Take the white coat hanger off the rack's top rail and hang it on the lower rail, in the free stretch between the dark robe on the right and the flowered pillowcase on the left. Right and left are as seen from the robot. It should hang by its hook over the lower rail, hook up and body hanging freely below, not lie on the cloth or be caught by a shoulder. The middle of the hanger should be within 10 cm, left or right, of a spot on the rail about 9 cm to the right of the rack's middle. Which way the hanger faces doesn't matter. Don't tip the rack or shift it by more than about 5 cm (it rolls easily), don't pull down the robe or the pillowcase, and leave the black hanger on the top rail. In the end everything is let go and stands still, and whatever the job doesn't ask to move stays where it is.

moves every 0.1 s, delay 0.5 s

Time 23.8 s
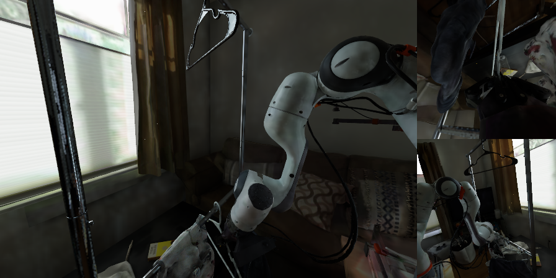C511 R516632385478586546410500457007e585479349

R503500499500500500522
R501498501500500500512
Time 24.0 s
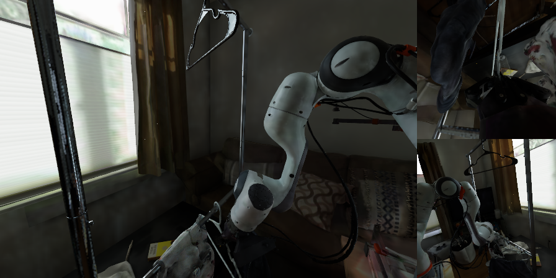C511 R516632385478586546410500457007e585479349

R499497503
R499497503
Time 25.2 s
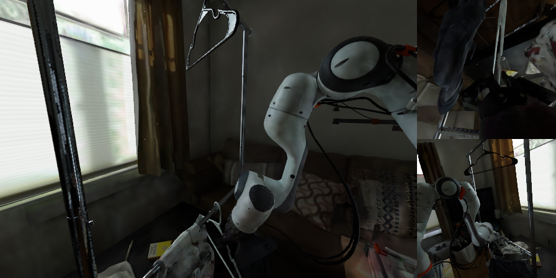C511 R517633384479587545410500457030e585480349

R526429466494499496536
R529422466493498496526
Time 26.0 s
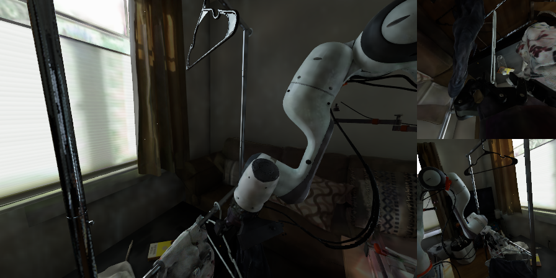C511 R519612378480589541409499459076e598466337

R504502495497498499500
R502501495497498499500
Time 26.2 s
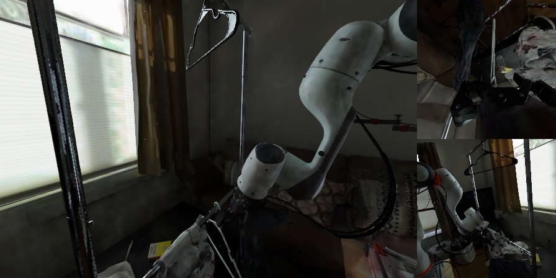C511 R522603375482590539409500459089e605461330

R501500496
R500500497
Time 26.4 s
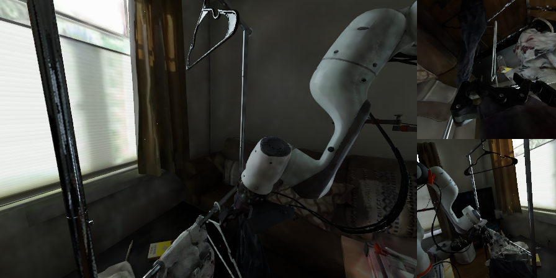C511 R524600374482590540409500458089e608459327

hold
hold
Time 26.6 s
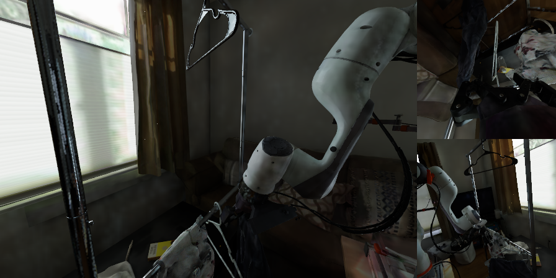C511 R525601373482590539409500458089e609459326

hold
hold
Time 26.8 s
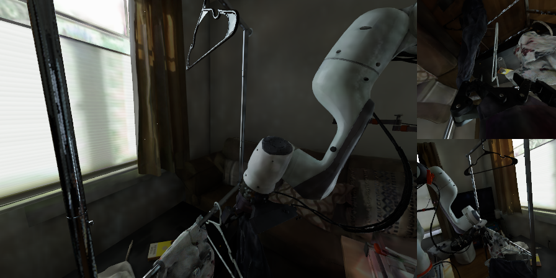C511 R526601373482591537410500457089e609459326

hold
hold
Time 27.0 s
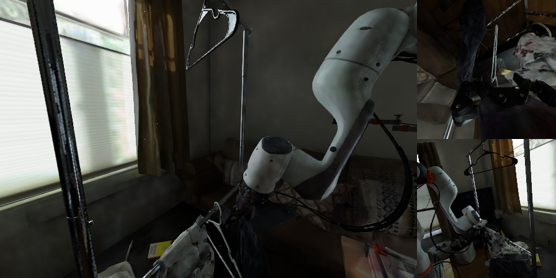C511 R526601372482591537410500457089e609459326

hold
hold
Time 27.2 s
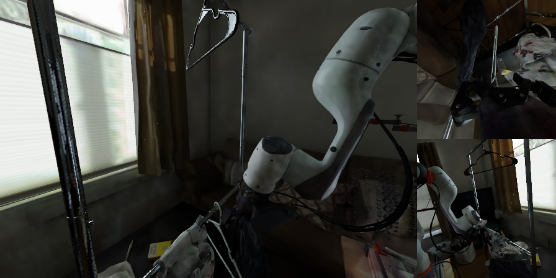C511 R526601372482591537410500456089e609459326

hold
hold
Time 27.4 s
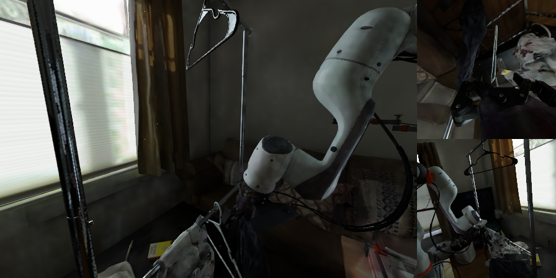C511 R526601372482591537410500456089e609459326

hold
hold
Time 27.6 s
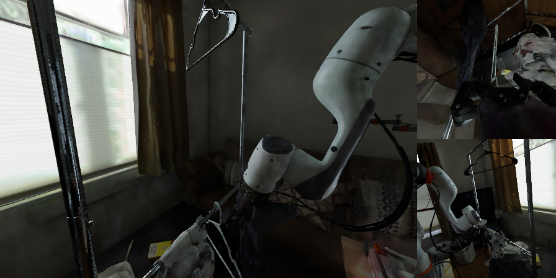C511 R526601372482591537410500456089e609459326

hold
hold
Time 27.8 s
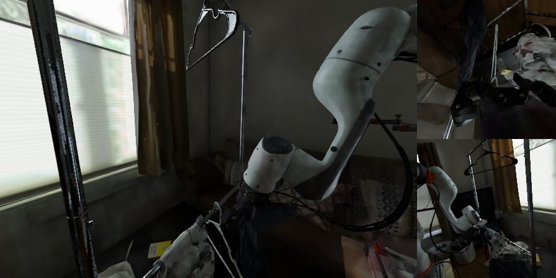C511 R526601372482591537410500456089e609459326

hold
hold
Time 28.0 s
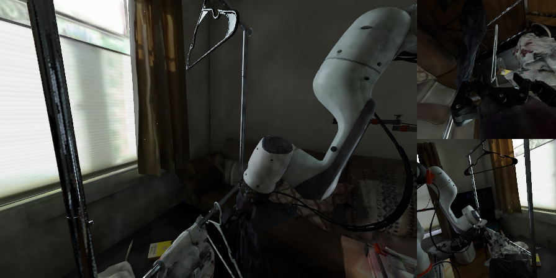C511 R526601372482591537410500456089e609459326

hold
hold
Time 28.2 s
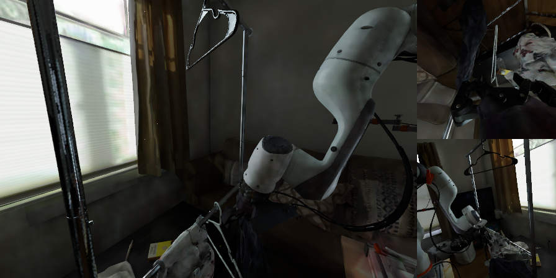C511 R526601372482591537410500456089e609459326

hold
hold
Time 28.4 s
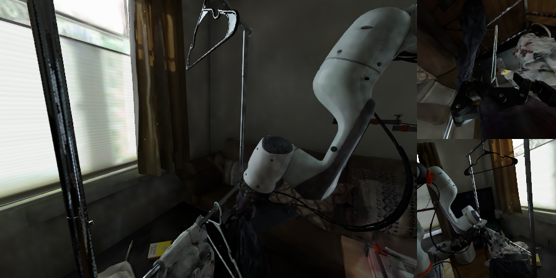C511 R526601372482591537410500456089e609459326

done
